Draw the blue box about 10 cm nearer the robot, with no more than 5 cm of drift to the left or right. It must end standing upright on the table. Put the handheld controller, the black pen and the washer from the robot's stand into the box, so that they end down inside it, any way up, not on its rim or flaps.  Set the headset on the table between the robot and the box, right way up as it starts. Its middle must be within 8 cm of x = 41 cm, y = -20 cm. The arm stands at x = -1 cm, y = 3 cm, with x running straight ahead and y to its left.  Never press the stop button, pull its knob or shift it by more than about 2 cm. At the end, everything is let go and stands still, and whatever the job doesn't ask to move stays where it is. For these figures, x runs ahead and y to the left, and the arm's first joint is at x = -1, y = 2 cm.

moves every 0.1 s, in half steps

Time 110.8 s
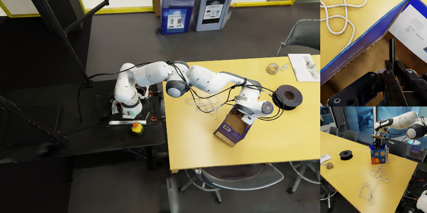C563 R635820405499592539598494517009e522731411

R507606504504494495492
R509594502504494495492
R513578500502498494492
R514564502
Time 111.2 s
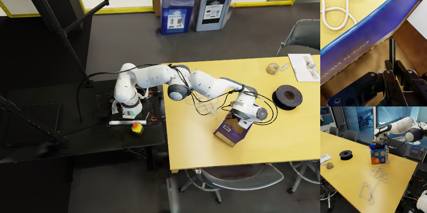C563 R633834406497592540598494520009e524737411

R516556503501502496492
R513552506
R515548505501510498492
R514544502502516501492
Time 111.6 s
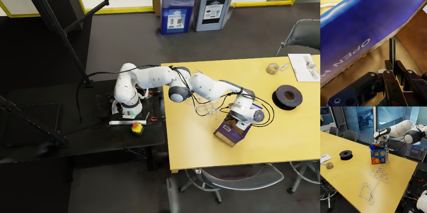C563 R633843407497591541598495520009e526742410

R516540500502526507492
R518536500501534511492
R520532499500544516492
R520530499498550517492
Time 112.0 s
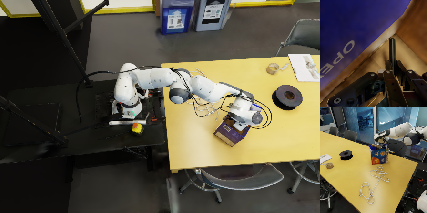C563 R633849408497590543600501505009e526746410

R520528496497558519492
R519526493496566520492
R521522491493568520492
R518522492493566520492
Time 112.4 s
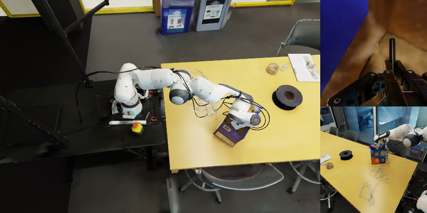C563 R634852408500590544596512475009e527748410

R515516495493546515492
R510510495493530508492
R508506494495518503492
R508504494494512500492
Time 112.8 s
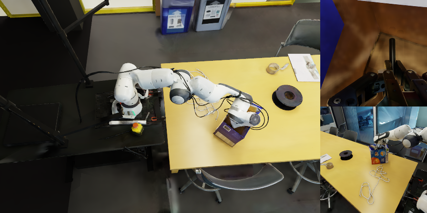C563 R635853408501590543591517463009e527749411

R507504492494508500492
R505504494494508500492
R504504495497506500492
hold
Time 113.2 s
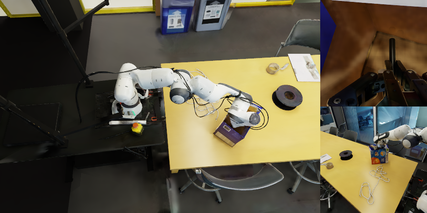C563 R636854407502591541590516460009e527749412

hold
hold
hold
R499498502500500500514
